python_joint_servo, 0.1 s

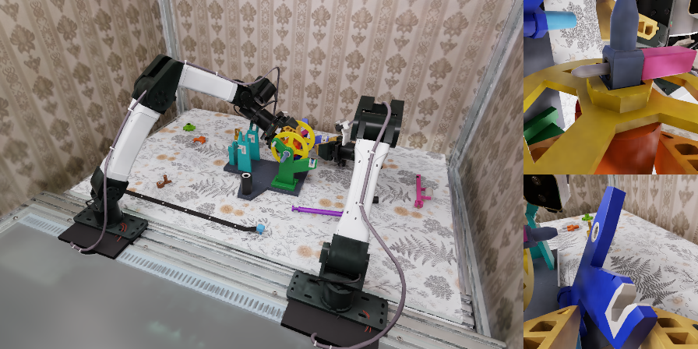R joints 0 135 78 34 -71 -17, 507 -144 81, 29 95 -14, 95 -30 -10, 39. L joints -30 129 101 -25 52 -51, 406 -72 130, -6 -87 -49, 10 -49 86, 51. Camera -405 -304 598, 76 31 -58, 38 -92 0
right.servo_j([0.005, 2.364, 1.362, 0.595, -1.246, -0.293])
right.gripper.move(0.039)
left.servo_j([-0.530, 2.246, 1.770, -0.440, 0.906, -0.897])
left.gripper.move(0.051)

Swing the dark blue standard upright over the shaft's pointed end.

right.servo_j([0.002, 2.311, 1.293, 0.708, -1.249, -0.278])
left.gripper.move(0.041)
